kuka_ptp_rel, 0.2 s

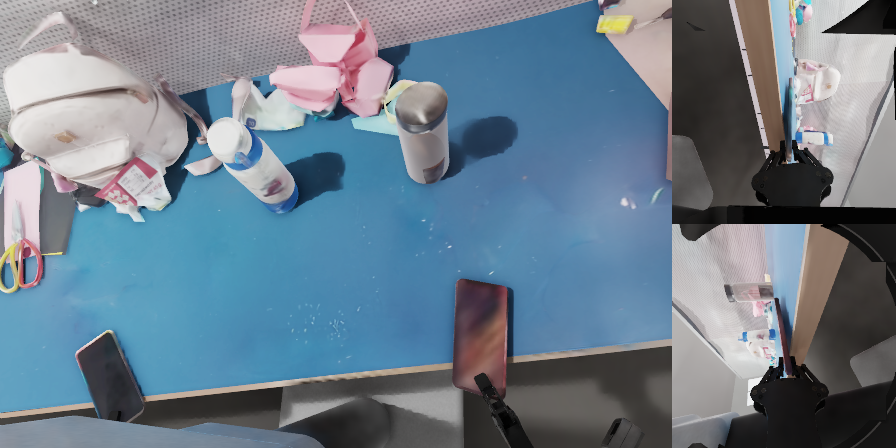R joints -54 21 5 -78 79 22 62, 138 -252 13, 85 51 -16, -14 -8 -99, 12. L joints 68 7 -7 -75 -102 8 -71, 26 335 11, 98 12 -18, 18 2 98, 12. Camera 155 -206 700, 29 25 -92, 8 -97 -24

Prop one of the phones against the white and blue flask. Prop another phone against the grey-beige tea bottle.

R: PTP_REL {A1 -1.60, A2 0.07, A3 0.68, A4 -2.17, A5 0.38, A6 0.09, A7 -0.63}
R: GRIP(0.0)
L: PTP_REL {A1 1.85, A2 -0.15, A3 -0.24, A4 -2.50, A5 -0.44, A6 0.10, A7 0.58}
L: GRIP(0.0)
